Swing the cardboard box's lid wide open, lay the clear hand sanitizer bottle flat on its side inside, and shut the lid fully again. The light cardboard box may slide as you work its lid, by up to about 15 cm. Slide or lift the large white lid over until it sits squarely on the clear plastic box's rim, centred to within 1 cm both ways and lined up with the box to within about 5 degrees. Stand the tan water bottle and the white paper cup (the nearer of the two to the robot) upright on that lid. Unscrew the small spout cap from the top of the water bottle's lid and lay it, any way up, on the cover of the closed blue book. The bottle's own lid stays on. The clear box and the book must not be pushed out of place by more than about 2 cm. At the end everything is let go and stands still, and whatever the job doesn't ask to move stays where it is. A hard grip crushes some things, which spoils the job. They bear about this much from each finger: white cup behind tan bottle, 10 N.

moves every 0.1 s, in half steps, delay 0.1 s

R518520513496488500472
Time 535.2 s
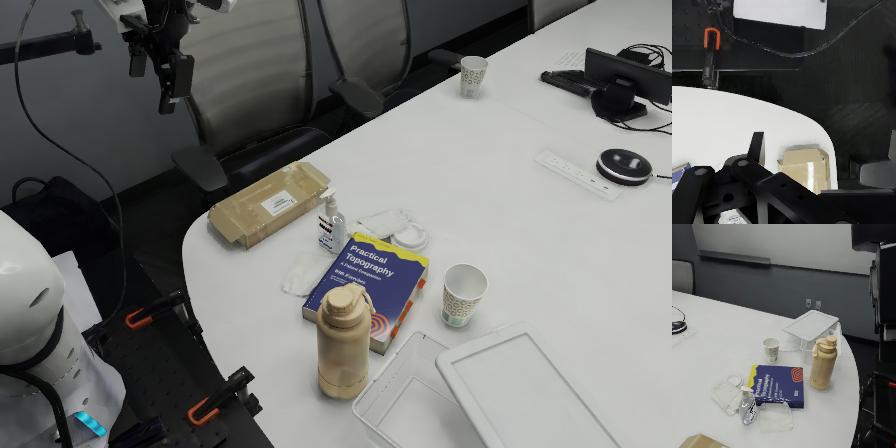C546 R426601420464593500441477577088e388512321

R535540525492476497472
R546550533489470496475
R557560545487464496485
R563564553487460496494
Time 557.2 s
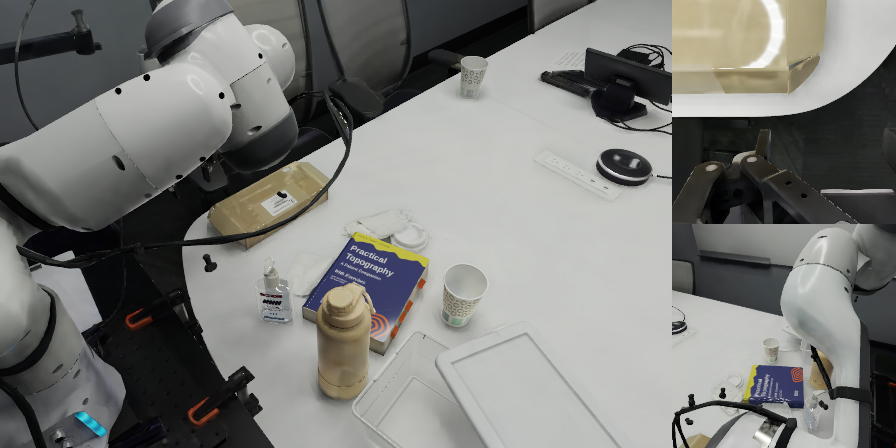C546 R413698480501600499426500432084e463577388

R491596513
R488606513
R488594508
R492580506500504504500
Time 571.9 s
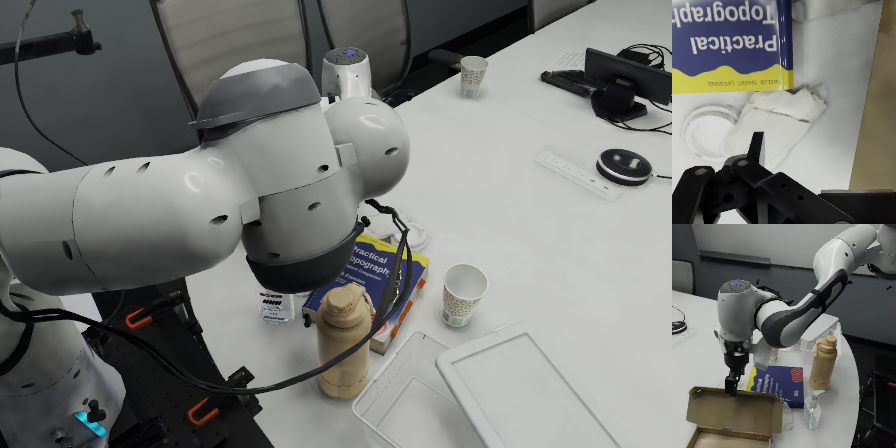C546 R505686460504599512414497551088e482577343

R497494504
hold
hold
hold
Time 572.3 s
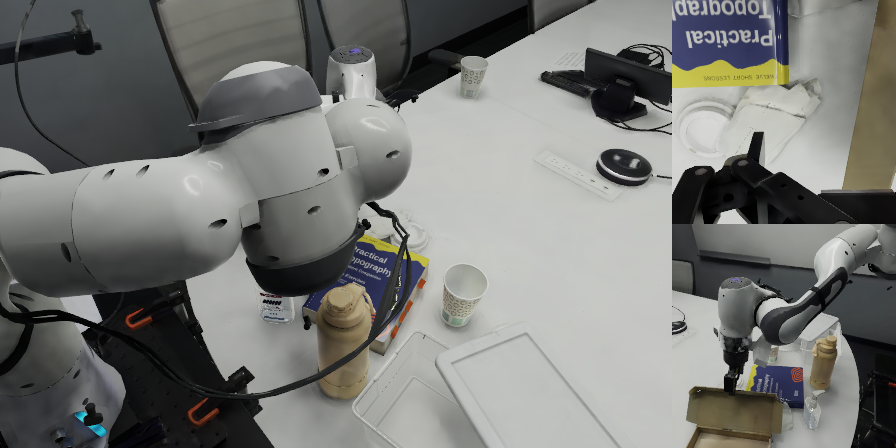C546 R505684461502599514414495550088e482577342

hold
hold
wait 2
R497454490
R495408482
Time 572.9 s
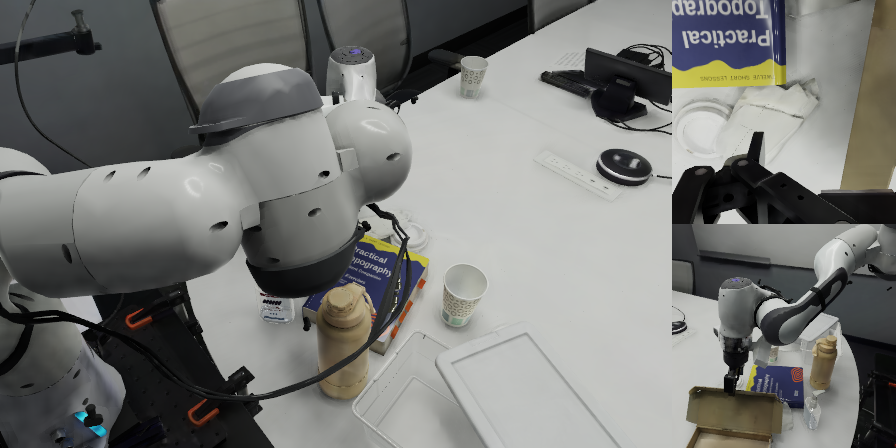C546 R504684461501599515414494550088e482577342

R484386463487494500472
R471386438472486498472
R453418421461480498475
R440448414455478496485
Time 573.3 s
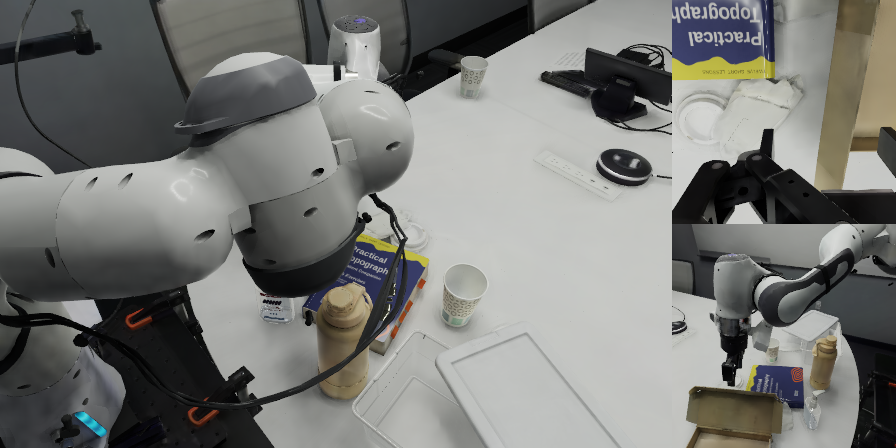C546 R501670459497599512412492547071e481572338

R454476427463482494494
R461490432462482495500
R465494435456478498500
R459492433450474499500
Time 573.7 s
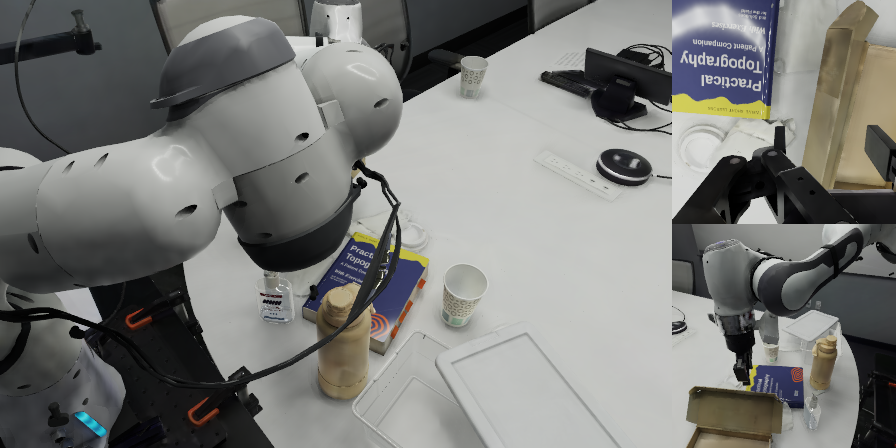C546 R493666451495600497408497540060e479565339

R457488434447472498500
R457484434447472498500
R461484432448472495500
R465486430448472495500
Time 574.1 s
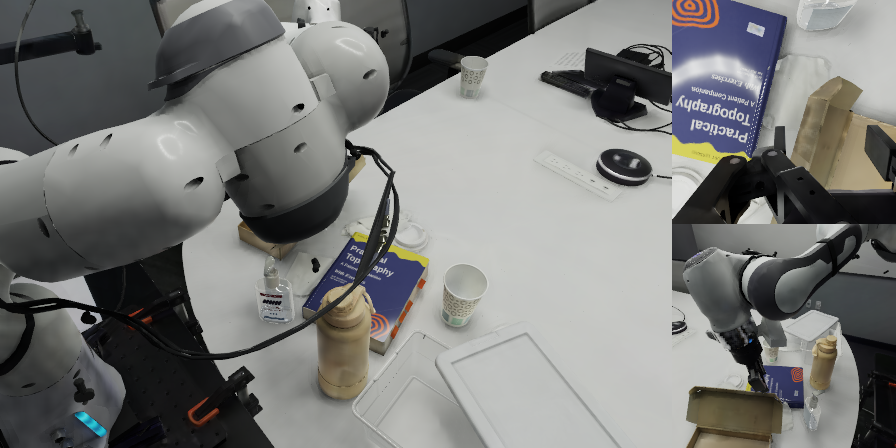C546 R483666442493596474403500526060e478564346

R466488430448472495500
R471492434446472496500
R475494438448472495500
R475498443451474496500
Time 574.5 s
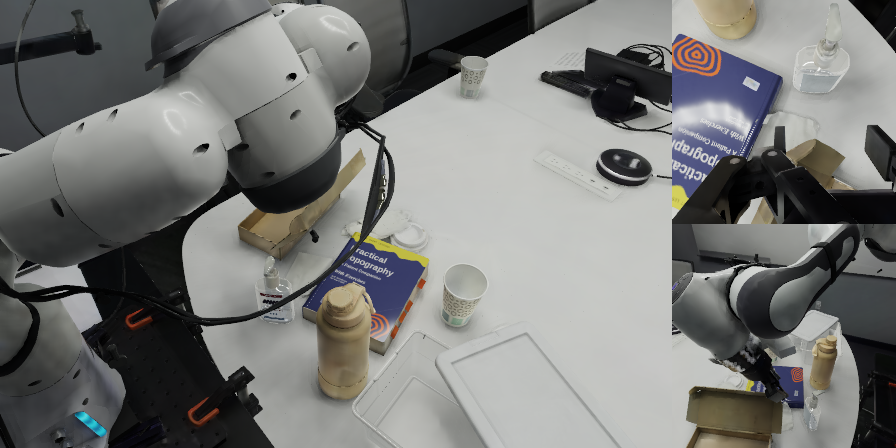C546 R472667431497586449400501509060e475563356

R479500450455478496500
R484500454462480495500
R498496470475488495500
R502500477479490495500
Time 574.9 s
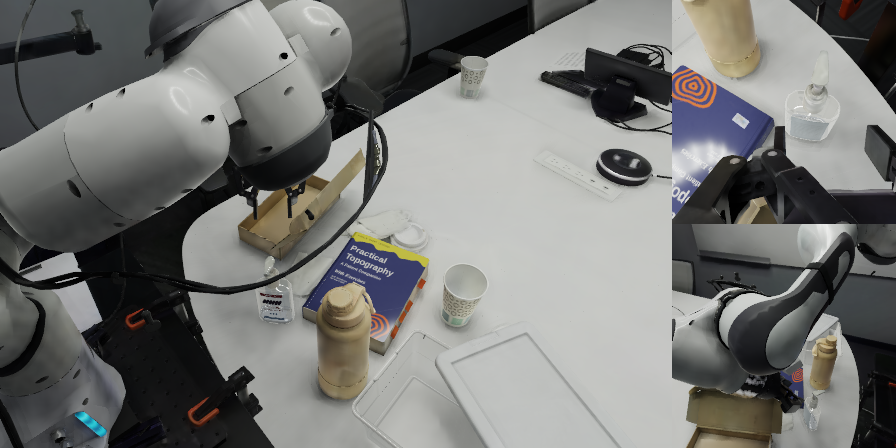C546 R466669424503574433400501496060e473564364

R505504479480494497500
R503508480480494497500
R502510486482494496500
R501508488484494495500
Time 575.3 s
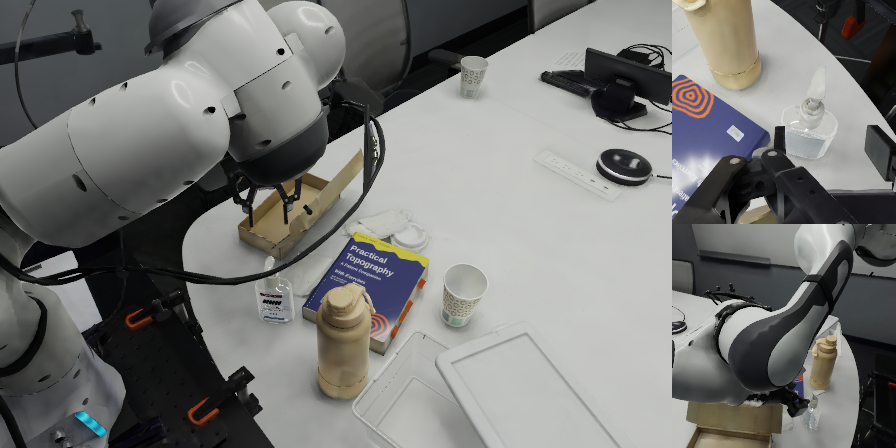C546 R464670421506569428400499491060e472565368

R502506490484494495500
R504504491484494495500
R505506493486494494500
R509502495487496493500
